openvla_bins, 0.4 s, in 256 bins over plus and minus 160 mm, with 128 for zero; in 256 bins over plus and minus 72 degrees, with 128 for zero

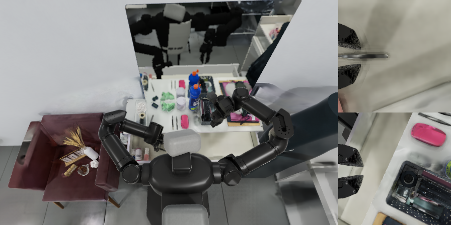R 298 84 1179, 2 50 87, 90 -39 20, 16. L -80 269 1392, 2 50 86, -39 80 -46, 28. Camera 1220, -2 -50 -86

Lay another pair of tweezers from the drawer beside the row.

128 128 128 128 128 128 47 128 130 132 128 128 128 78
